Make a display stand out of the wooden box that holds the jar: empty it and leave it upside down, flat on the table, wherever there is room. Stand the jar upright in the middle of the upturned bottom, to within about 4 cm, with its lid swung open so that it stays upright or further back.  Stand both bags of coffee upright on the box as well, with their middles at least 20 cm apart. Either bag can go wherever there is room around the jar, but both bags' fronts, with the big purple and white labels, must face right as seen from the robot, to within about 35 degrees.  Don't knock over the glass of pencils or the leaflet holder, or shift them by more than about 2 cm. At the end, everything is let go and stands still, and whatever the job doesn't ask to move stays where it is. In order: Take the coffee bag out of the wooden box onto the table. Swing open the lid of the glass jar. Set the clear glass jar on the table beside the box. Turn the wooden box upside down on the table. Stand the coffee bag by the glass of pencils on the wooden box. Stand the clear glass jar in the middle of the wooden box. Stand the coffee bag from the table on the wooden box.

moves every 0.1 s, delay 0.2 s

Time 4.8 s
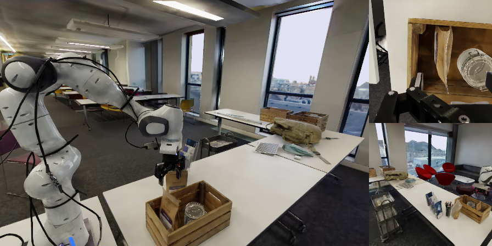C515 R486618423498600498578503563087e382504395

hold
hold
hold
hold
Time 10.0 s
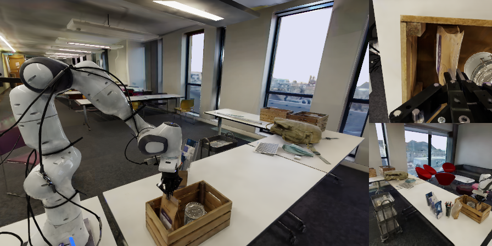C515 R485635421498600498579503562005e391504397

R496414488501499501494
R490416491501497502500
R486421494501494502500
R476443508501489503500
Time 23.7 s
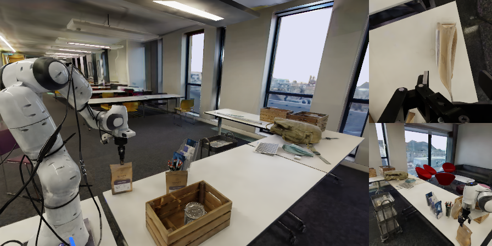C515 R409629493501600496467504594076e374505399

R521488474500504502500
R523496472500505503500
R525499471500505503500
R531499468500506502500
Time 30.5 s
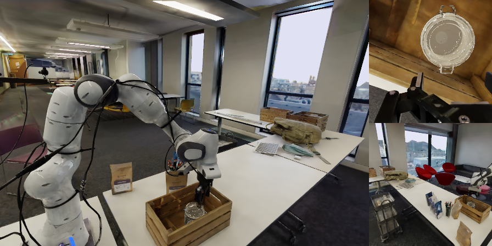C515 R524642422499600500551500586086e426515402

hold
hold
R500514500
R500528500
R500539499
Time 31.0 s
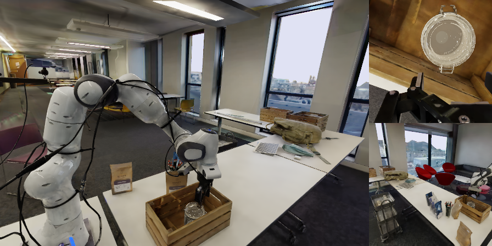C515 R524642422499600500550500586086e426515402

R499542499
R499538499
R499525499
R499515500
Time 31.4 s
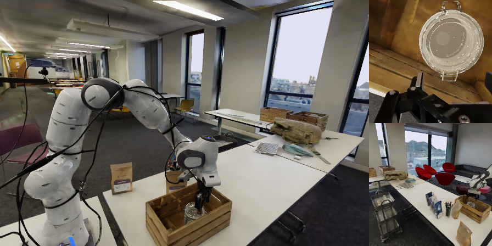C515 R524652422499600500550500586086e430518403

R499510501
R498507502
R496507503
R493506504
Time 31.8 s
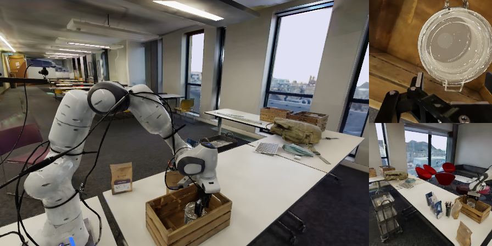C515 R524658421499600500550500586086e434520404

R491505505
R492503504
R491501504
R490500504
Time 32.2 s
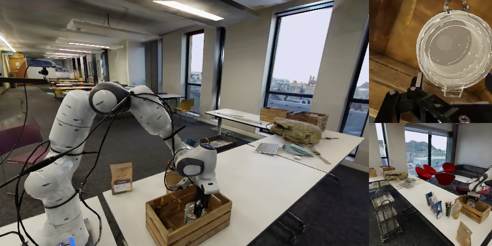C515 R523659423499600500550500587086e434521404

R489499504
R490497503
R492494502
R493494502
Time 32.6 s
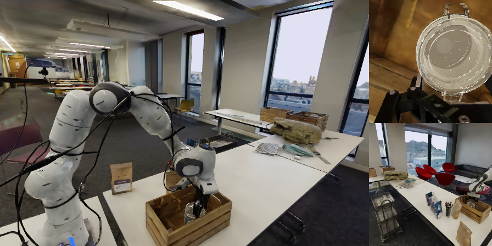C515 R522660423499600500549500587086e434521405

R493494502
R493494502
R493494502
R493494502
R494494502
R495495501
R496497501
R498499500
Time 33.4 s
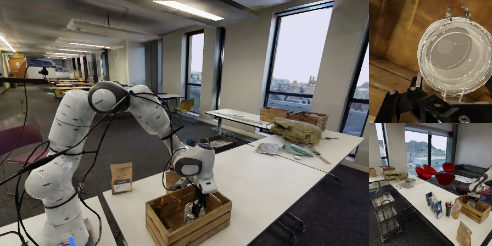C515 R521659424499600501549500587086e433520405

hold
hold
hold
hold
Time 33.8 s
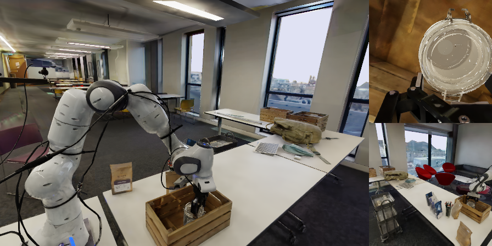C515 R520658424499600501550500586086e432519405

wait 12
R500497500499503498491
R498492501498507496491
R497488503495509493491
R495484504493510490490
R492481506492510488490
R490479507491510486490
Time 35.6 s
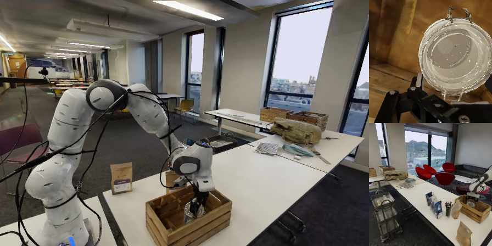C515 R520658424501600498556501583086e431519405

R489477507491510485490
R488477508490510485490
R487477509489510484490
R487477511489510484490
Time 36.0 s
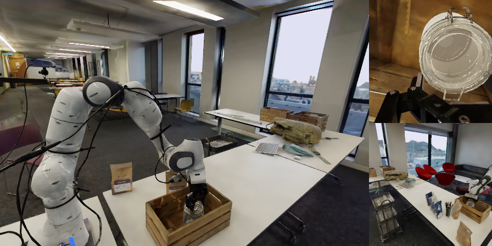C515 R519655425513598486565503576085e426516409

R487477512488510484490
R487478512487510484490
R490481508485511485490
R493484505484511485490
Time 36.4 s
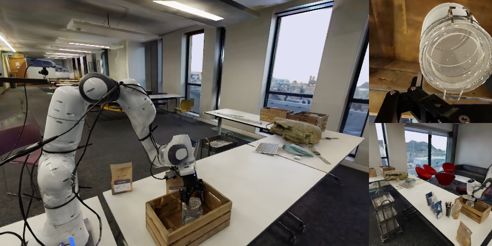C515 R517651428526592471572501569085e421514412

R496488503488508489490
R500491501492505493490
R503493500496502496490
R505494498498501498490
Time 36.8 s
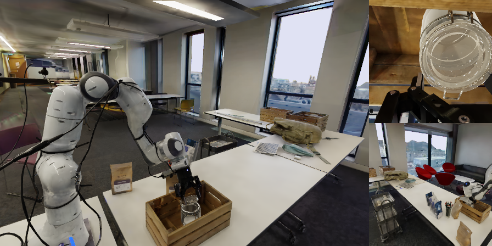C515 R513648430533584457579501562085e417514416

R506495499
R505495500
R504496502
R503497503
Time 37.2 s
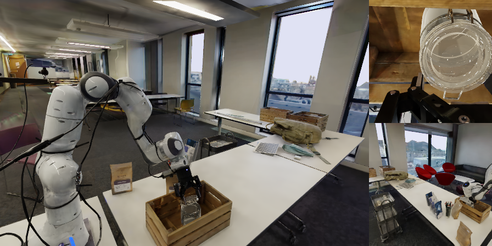C515 R514648429534583455580500560085e417514416

R503497503
R502497501
R502498500
R501498499
